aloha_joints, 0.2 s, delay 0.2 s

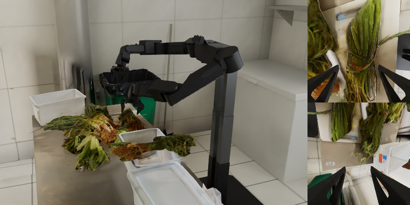R joints -72 62 67 -78 -7 69 9, 502 -397 217, 39 22 -89, 90 12 42, 62. L joints 62 4 -81 57 43 -30 -63, 484 -145 76, 20 -23 -95, -97 4 -22, 99. Camera 987 1685 833, -32 -88 -34, -94 34 0
[1.086, 0.069, -1.405, 0.996, 0.744, -0.520, -1.100, 0.99, -1.251, 1.075, 1.161, -1.359, -0.126, 1.208, 0.163, 0.62]

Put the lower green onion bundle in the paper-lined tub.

[1.062, 0.100, -1.433, 0.912, 0.711, -0.531, -1.042, 1.00, -1.251, 1.075, 1.161, -1.359, -0.126, 1.208, 0.163, 0.62]
